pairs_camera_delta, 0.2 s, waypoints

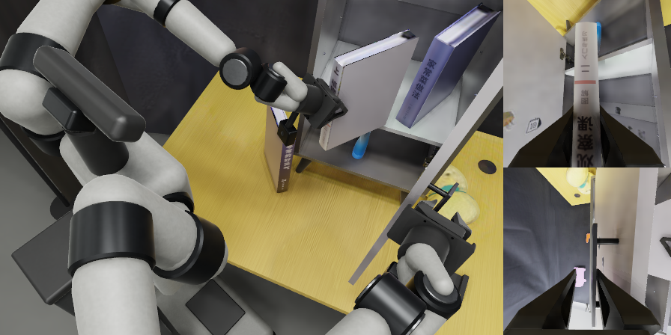R 304 71 607, 59 -40 70, -77 -53 35, 32. L 185 -130 814, 75 3 67, -44 -74 52, 30. Camera 1064, 1 -56 -83

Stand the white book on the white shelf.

R: position x=+0 y=+0 z=+0 grip=-1 | L: position x=+11 y=-11 z=+2 rotation rx=+0.1 ry=-5.7 rz=-7.6 grip=-30
